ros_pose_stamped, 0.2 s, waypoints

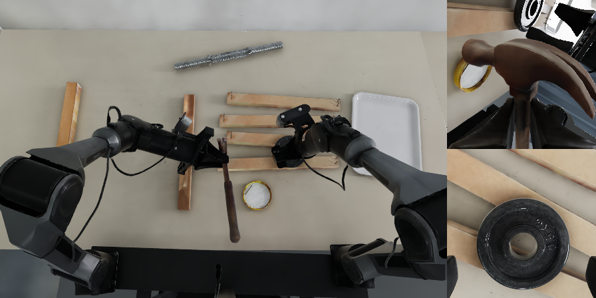R 280 -192 73, 20 8 -98, 39 -92 0, 106. L 234 5 139, -14 -88 -45, 29 -47 83, 13. Camera 1 4 851, 34 -1 -94, -2 -100 0
right_pose: {position: {x: 0.2802, y: -0.1921, z: 0.0729}, orientation: {x: -0.974, y: -0.199, z: -0.105, w: 0.022}}
right_gripper: {position: 0.1061}
left_pose: {position: {x: 0.2336, y: 0.0051, z: 0.1387}, orientation: {x: 0.846, y: 0.090, z: -0.139, w: 0.507}}
left_gripper: {position: 0.0130}

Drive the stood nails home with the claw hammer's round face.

right_pose: {position: {x: 0.2801, y: -0.1920, z: 0.0769}, orientation: {x: -0.974, y: -0.195, z: -0.117, w: 0.021}}
right_gripper: {position: 0.1062}
left_pose: {position: {x: 0.2335, y: 0.0050, z: 0.1386}, orientation: {x: 0.846, y: 0.090, z: -0.139, w: 0.507}}
left_gripper: {position: 0.0000}
